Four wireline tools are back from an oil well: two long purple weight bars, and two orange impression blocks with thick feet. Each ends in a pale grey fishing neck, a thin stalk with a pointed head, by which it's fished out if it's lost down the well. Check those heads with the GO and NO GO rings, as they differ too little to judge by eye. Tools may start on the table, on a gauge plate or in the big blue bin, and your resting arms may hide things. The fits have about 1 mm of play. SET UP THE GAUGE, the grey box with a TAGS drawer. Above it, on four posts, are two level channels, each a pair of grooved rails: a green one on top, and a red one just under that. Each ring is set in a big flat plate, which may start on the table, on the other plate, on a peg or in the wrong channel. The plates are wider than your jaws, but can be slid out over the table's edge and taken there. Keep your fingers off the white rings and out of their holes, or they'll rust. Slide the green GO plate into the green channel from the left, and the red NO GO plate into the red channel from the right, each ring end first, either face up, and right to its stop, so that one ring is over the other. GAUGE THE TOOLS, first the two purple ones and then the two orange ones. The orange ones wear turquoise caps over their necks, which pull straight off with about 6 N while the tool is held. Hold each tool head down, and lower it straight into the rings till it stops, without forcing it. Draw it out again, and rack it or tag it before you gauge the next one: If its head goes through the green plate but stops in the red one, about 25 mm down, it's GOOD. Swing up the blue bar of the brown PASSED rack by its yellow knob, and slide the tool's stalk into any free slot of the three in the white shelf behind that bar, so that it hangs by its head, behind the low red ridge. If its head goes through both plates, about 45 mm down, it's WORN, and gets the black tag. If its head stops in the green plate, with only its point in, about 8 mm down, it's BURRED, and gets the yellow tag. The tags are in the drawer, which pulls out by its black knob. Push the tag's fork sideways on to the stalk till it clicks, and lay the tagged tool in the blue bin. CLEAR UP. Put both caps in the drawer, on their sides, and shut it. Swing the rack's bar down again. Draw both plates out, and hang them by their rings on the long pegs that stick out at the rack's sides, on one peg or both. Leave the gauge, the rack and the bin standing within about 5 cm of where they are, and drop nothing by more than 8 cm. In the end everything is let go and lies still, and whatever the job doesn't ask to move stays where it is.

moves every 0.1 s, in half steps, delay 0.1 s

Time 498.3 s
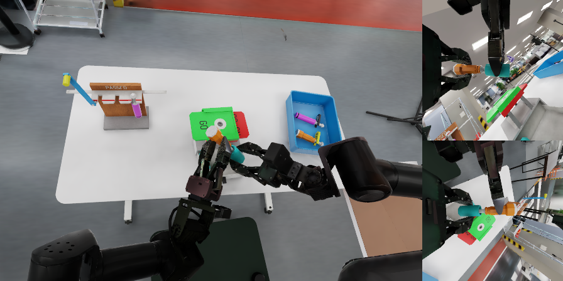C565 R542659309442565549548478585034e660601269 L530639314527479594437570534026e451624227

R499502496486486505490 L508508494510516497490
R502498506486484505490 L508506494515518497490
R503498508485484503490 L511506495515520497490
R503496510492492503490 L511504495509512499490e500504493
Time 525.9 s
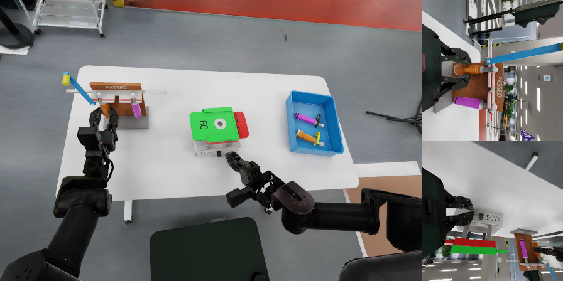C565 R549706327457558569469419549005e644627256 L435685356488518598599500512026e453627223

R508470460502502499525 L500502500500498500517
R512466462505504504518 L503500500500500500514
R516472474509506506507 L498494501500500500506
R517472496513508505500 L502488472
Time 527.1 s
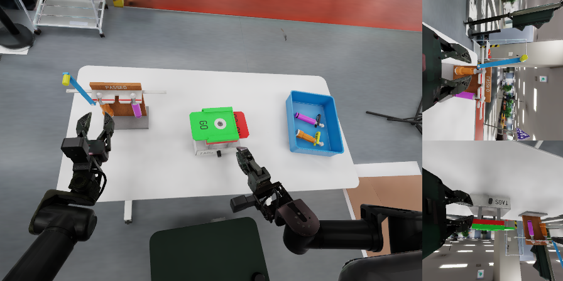C565 R556690327465535587483406531028e645631247 L434670342488517598599497513041e439615207

R508492504513510505500 L490442485504500499500e479466473
R511484509517512507500 L487434482505500497500
R506496501508508504500 L489454488
R507496503511508505500 L492460489503500500500
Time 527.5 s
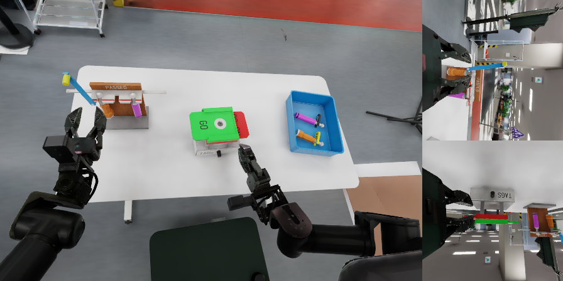C565 R558687329470524592489403522029e641634243 L432658340488514598599495512041e434607202

R507486507517512507500 L492452486505500497500
R508492504517514507500 L488440487506500498500
R508494504517514507500 L491448487506500498500
R508496504517514507500 L492454489505500497500
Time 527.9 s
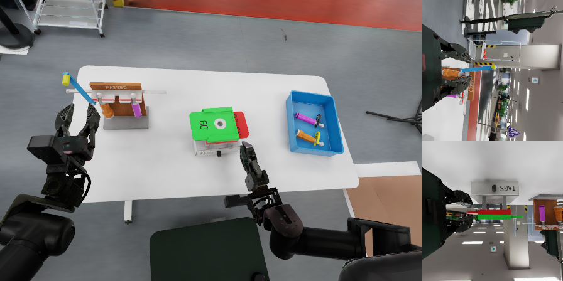C565 R560683331477510597495401509029e636637239 L430649337488511599599493512041e430601200

R507496503517514507500 L493458490505500497500
R503502500509508506500 L494460492506500498500
R500506497 L496464491505500497500
L496470491505498497500
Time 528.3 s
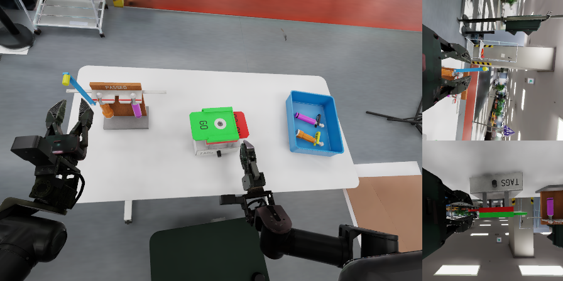C565 R561682331483500599500400499029e630640235 L429641335488508599599489512041e428595198

L495470493506500498500
L497474495505500497500
L498476497505500497500
L499484498
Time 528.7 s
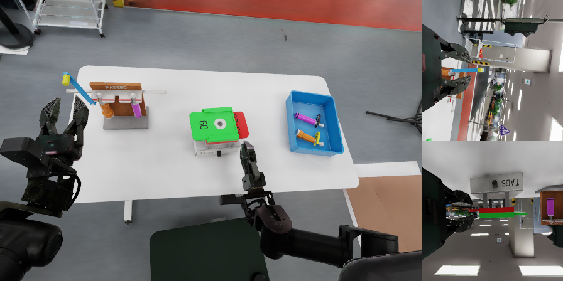C565 R561683331483500599500400500029e630640235 L428636334488505599598486512041e427592198

L499486498503500498500
L498482497505500497500
L500484497
L499486498504500499500
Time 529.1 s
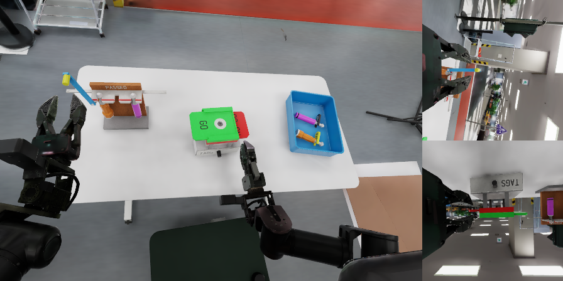C565 R561682331483500599500400500029e630640235 L428634333488503599598484512041e427590198

L499482498506498498500
L499488498
L502496499
hold
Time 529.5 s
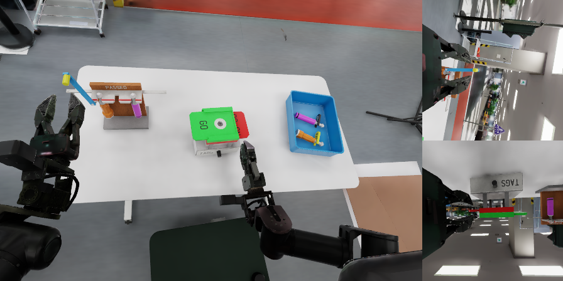C565 R561682331483500599500400500029e630640235 L427632332488501599598483512041e427590197

L501496502
L501496502
L501496502
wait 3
R498500514 L498498514500502500494
R494500526 L497498527500502500494
R494500533 L492494530
R495500531 L495494528
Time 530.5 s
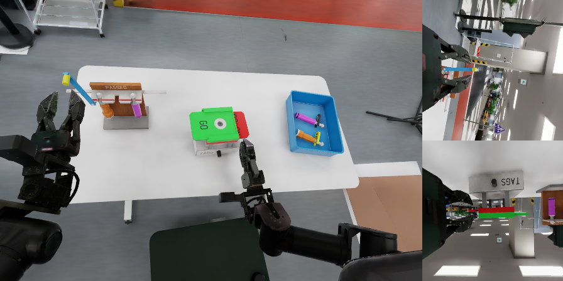C565 R560682334484500599500400500029e629640236 L427632336488501599598483512036e427592198

R497500527 L496496525
R496500525 L495496523
R496500522 L495496521
R495500521 L496494518
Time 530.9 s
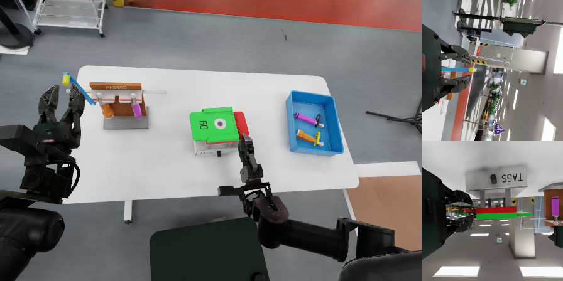C565 R559682339484500599500400500029e627640239 L427632340488501599598483512036e428596200

R498502514 L498496511
R498500511 L498496511
R498502514 L498500514
R498502511 L498498511
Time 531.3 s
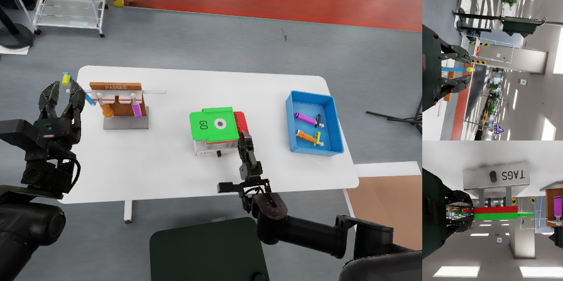C565 R559682341484500599500400500029e626640241 L426631343488501599598483512036e429598201

R498500511 L498498504
R497502512
R497500510
R499500506
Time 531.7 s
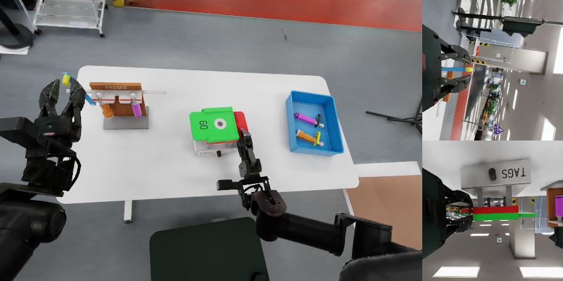C565 R558682343484499599500400499029e626640242 L426631344488500599598483512036e429599202

hold
hold
R501502502499500498471 L500500500500500500464
R500502500499500498471 L500500500500500500464
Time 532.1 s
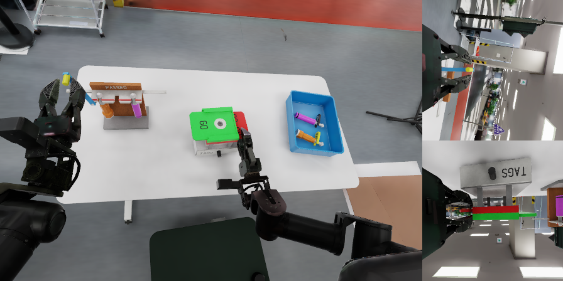C565 R558682344484500599500400500024e626640242 L426631344488500599598483512030e429599202

R500500500500500500480 L500500500500500500475
R499500498500500500492 L500500500500500500486
R499500498500500500492 L500500500500500500486
R500500500500500500492 L500500500500500500486
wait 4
R528500505 L520498503499500516490
R557500508 L541496505496500532490
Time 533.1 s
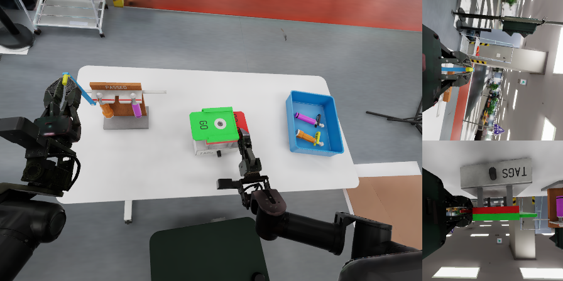C565 R559683344483500599500400500008e627640242 L427631344488500599598486511014e429599202

R575500513 L547498508495500538490
R571500513 L549500507495500538490
R561498510 L546504506496500535490
R559498510 L546506506496500535490
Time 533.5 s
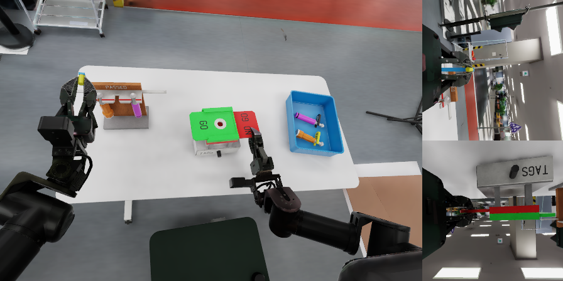C565 R571683346483500599500400500008e636637242 L436631345488500599598514511014e429599203

R551498510 L547512508495500538490
R549500510 L547514508495500538490
R543498509 L546518506497500537490
R540498508 L543520506497500537490
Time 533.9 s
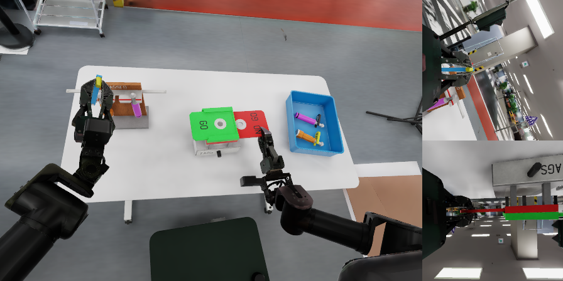C565 R580683347483500599500400500008e642634241 L446634346489500599590542510014e430601205

R536498506 L543524506496500535490
R533498506 L541526505494498536490
R529498506 L539530507495500538490
R526496506 L538532505497500537490
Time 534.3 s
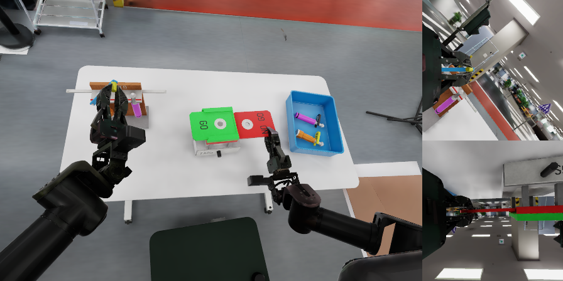C565 R587683348484501599499400501008e646632241 L454639347488500599575566509014e432605209

R525494507 L535534504497500537490
R525494507 L532538504495500538490
R519492506 L530538504496500535490
R516494506 L528540505496500535490e523534515
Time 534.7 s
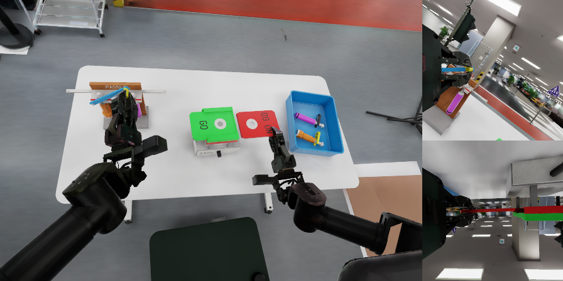C565 R591683349484501599499400501008e649631240 L461647348488500599553585506014e436610212

R515494504 L522540504496500532490e524532513
R516494506 L518538502496500530490
R511494505 L516536501495500528490
R505494504 L513534501496500525490
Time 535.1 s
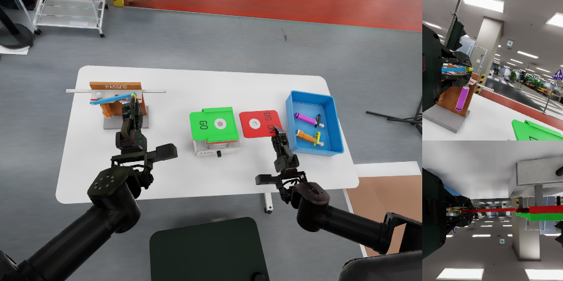C565 R594683349484501599499400501008e650630240 L464654348488500599531595504014e440615215

R502496503 L510530500498500521490
R502496503 L510528500498500521490
R502496503 L507526500497500520490
R502494503 L506522501498500514490
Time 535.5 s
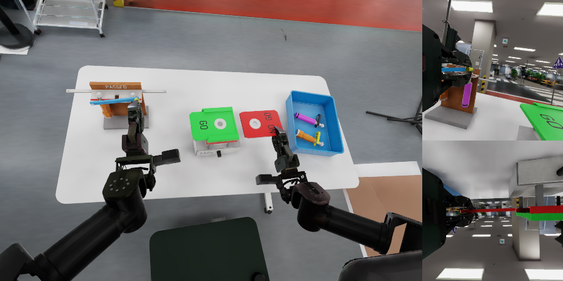C565 R594683350484501599499400501008e650630240 L466660348488500599515599502014e442618218

R501496502 L506514501499500508490
L504512499499500508490
L504514499498500511490
L504512499499500508490
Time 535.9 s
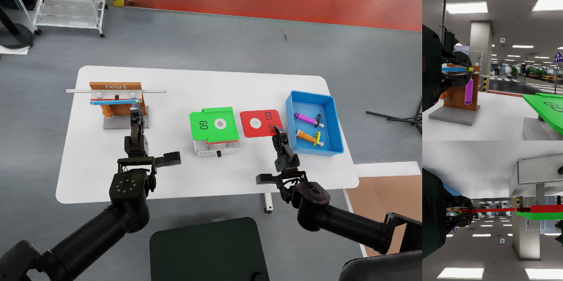C565 R594683350484500599499400500008e650630240 L466663349488500599507600501014e444619219

L503512500500502507490
L503514500500502510490
L503508500499500506490
hold
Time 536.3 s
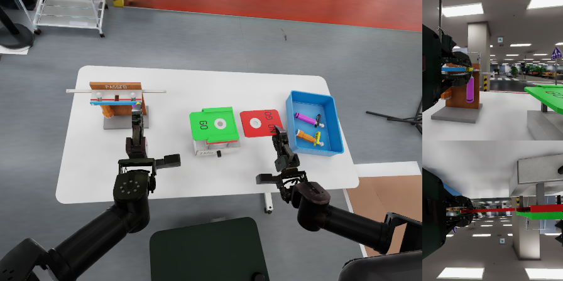C565 R594683350484500599500400500008e651630240 L466665349488500599501600500014e445620220

hold
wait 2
L503500500500500500522
L502500499500500500522
L502500499500500500519
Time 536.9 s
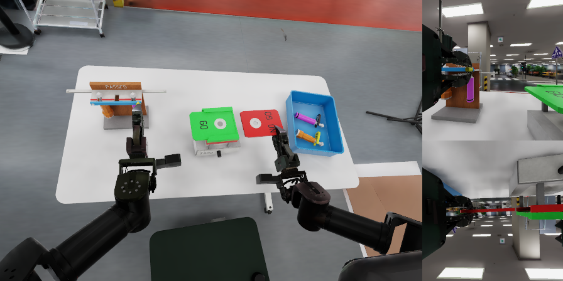C565 R594683350484500599500400500008e651630240 L466665349488500599500600500022e445620220

L500502500500500500508
hold
hold
hold
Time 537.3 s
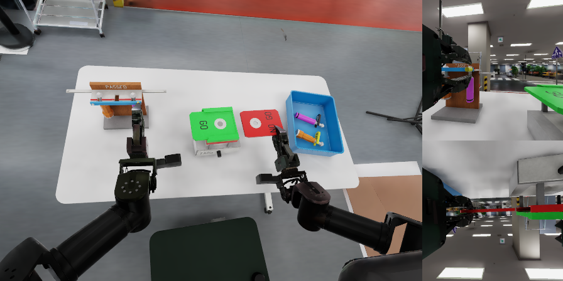C565 R594683350484500599500400500008e651630240 L467665349488500599500600500035e445620220

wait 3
L511502470
L523502442
L525510435
L538512450498498501500
L554512462498496501500
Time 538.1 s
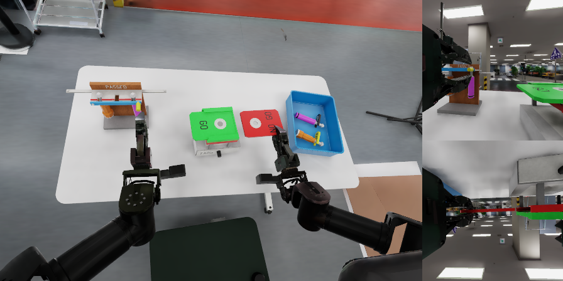C565 R594683350484500599500400500008e651630240 L471665340487499599500600501035e444621216

L570512467
L571512469499496498500
L571512469
L575512471499496498500
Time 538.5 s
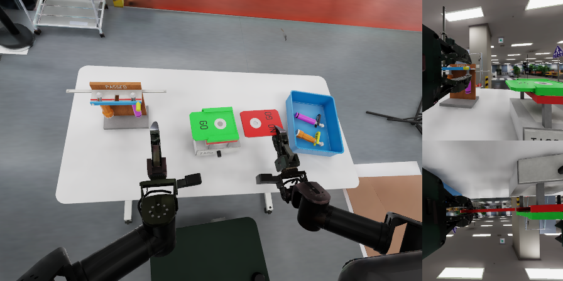C565 R594683350484500599500400500008e651630240 L483667333484499599499600500035e450626216

L572516473499494498500
L574516477500494497500
L573520478499494498500
L570522482499492498500
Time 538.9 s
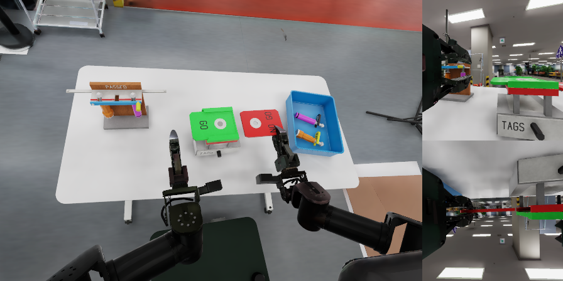C565 R594683350484500599500400500008e651630240 L497670328480499598499600501035e461634217

L570522484499492498500e586542493
L567522487499492498500e583536490
L541524485496492498500
L531516495499492498500
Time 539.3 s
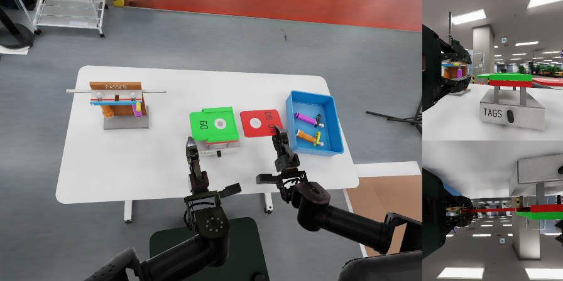C565 R594683350484500599500400500008e651630240 L510674325475500597500600500035e476641217

L528512497500490500500
L528514497499490498500
L523512498499492498500
L516510498500492500500e545508490
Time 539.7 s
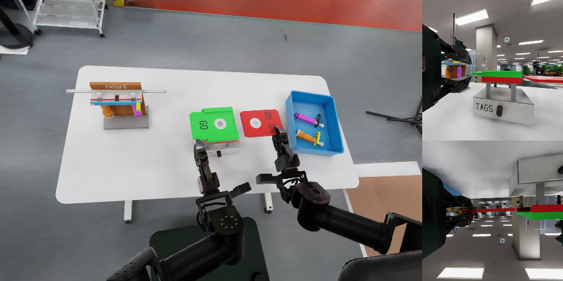C565 R594683350484500599500400500008e651630240 L516676325470500595500600500035e486643217

L513508498500494500500e541508488
L511514495497494500500
L510512497497494500500
L512506499
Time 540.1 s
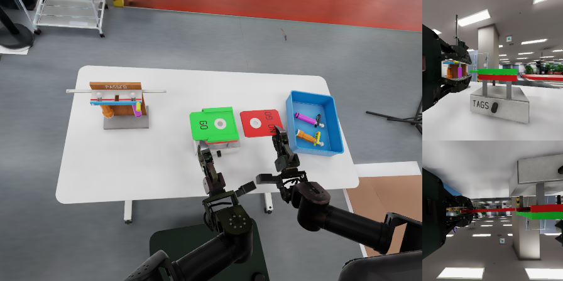C565 R594683350484500599500400500008e651630240 L519677325466500594500600500035e494645216

L509506499500496500500
L500504497
L497504500
L496502501
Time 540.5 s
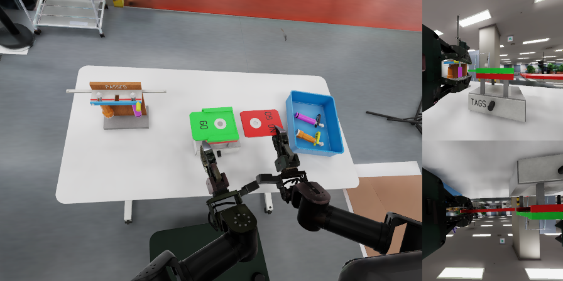C565 R594683350484500599500400500008e651630240 L521678324464500593500600500035e497645216

hold
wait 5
L493504517500498500494
L488506531500498500494
L485498538
